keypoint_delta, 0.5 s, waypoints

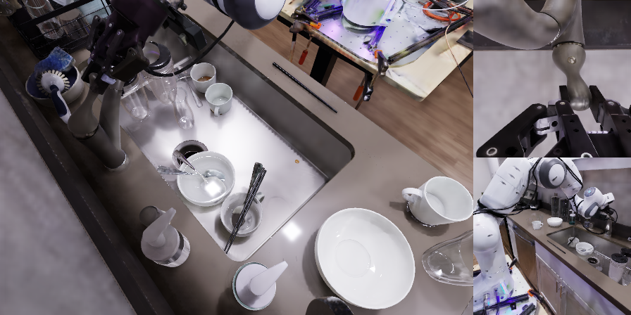R -235 317 307, -62 53 -57, 67 -2 -75, 27. Camera 536, 0 89 46, 100 0 0

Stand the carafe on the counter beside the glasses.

R527472534491511520524513487
